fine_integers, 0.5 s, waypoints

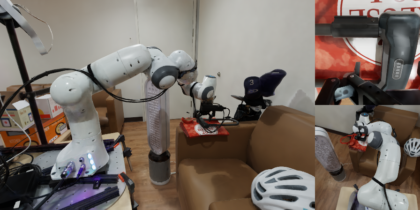R 730 245 51, 4 21 -98, -97 23 0, 85. Camera 115 -637 517, 28 91 -30, 95 -31 -4
72982,24499,5077,-18447,23295,2012,8511

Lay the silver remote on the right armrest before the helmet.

72274,23538,10888,-18588,23156,2047,8140
